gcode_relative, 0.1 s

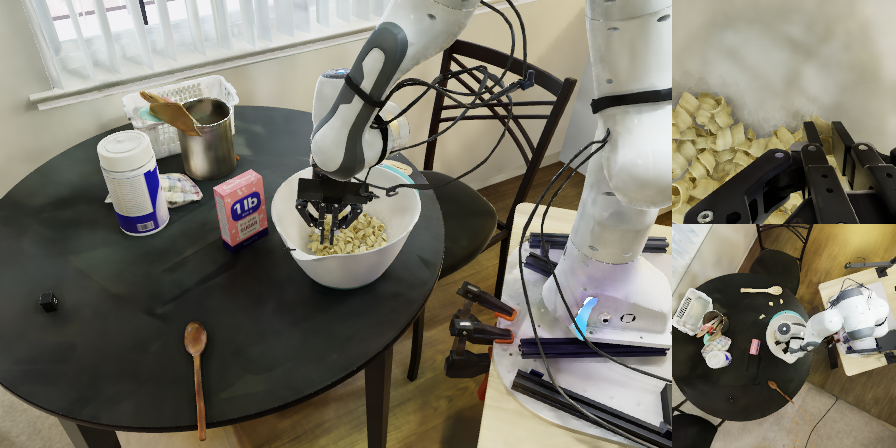R 486 -16 72, 4 11 -99, 94 32 8, 14. Camera 185 801 839, 25 -72 -64, -95 -32 0

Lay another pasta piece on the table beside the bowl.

G91 G1 X-0.2 Y0.0 Z-0.7 A0.0 B0.0 C0.0 S14.4
